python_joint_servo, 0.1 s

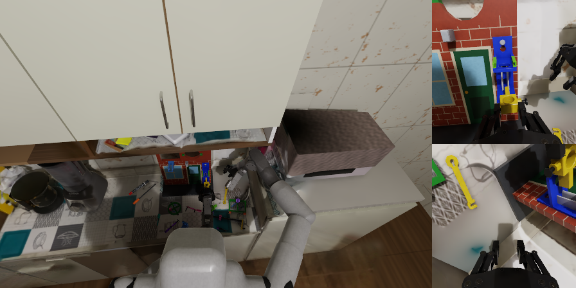R joints 81 32 -88 -57 -15 -38 47, 596 -125 144, 26 44 -86, 34 79 51, 28. L joints -11 6 55 -91 -13 2 58, 502 -8 149, 100 4 0, 4 -100 0, 28. Camera -78 -32 1231, 63 -2 -77, -1 -100 2
right.servo_j([1.415, 0.551, -1.535, -0.994, -0.268, -0.669, 0.816])
right.gripper.move(0.028)
left.servo_j([-0.196, 0.098, 0.961, -1.580, -0.228, 0.033, 1.005])
left.gripper.move(0.028)

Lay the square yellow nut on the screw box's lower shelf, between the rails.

right.servo_j([1.416, 0.548, -1.538, -0.994, -0.269, -0.670, 0.819])
left.servo_j([-0.195, 0.101, 0.962, -1.577, -0.226, 0.032, 1.007])
left.gripper.move(0.000)
